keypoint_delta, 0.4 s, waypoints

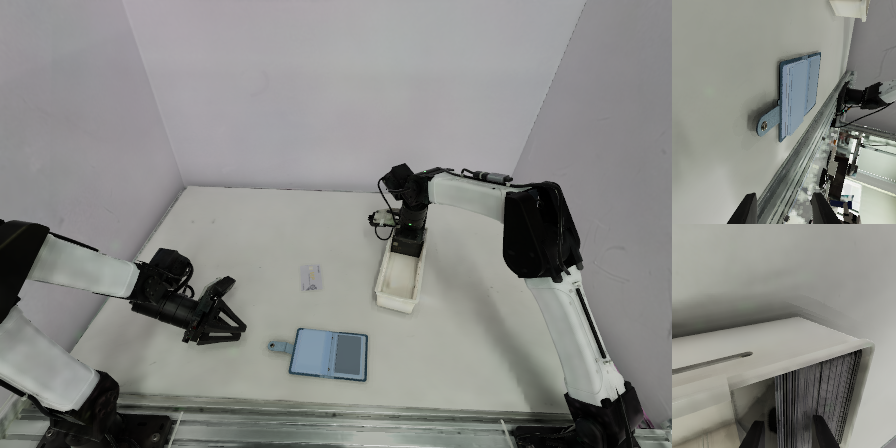R 211 602 667, 14 91 40, 27 -42 86, 25. L -191 599 368, 88 47 -9, 47 -88 -4, 32. Camera 664, 1 65 76, 100 -2 0

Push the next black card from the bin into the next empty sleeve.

R500495501501498507498503496 L500500500498505501502497500
